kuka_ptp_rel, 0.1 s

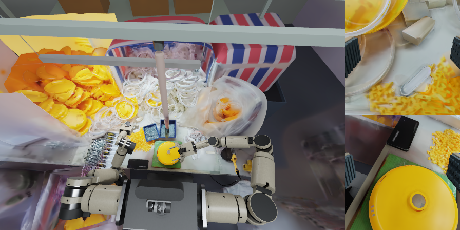R joints -11 70 149 94 -29 16 -100, 283 -17 196, -16 80 -58, 93 31 17, 74. L joints -103 -106 130 -118 35 99 -17, 534 327 136, 72 5 -69, -5 -99 -12, 75. Camera 33 -43 1219, 48 3 -88, 6 -100 0

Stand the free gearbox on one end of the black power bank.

R: PTP_REL {A1 -3.68, A2 1.49, A3 2.73, A4 -1.04, A5 -0.63, A6 0.06, A7 -2.79}
R: GRIP(75.3)
L: PTP_REL {A1 -3.76, A2 1.22, A3 -1.03, A4 1.41, A5 -4.71, A6 2.99, A7 -2.48}
L: GRIP(75.6)
